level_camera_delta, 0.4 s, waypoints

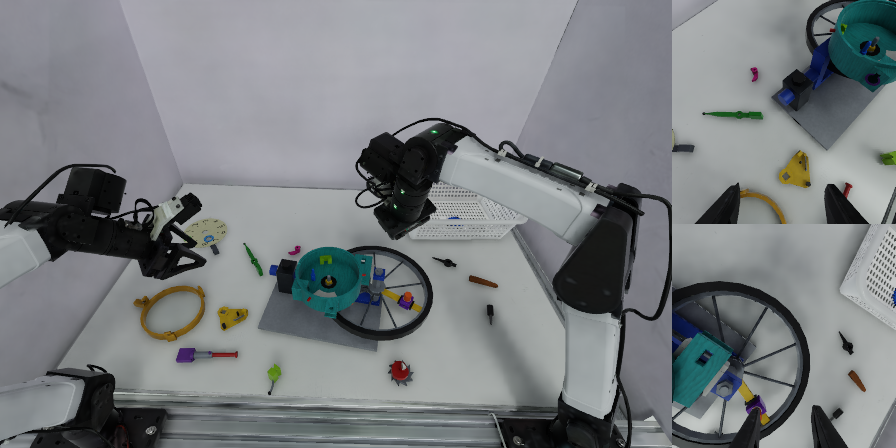R 143 452 499, 6 92 38, 85 -25 47, 34. L -263 456 428, 60 67 43, 57 1 -82, 48. Camera 666, 2 66 75, 100 -2 0

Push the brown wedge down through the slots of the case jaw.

R617577550463459465501 L500500500500500500499
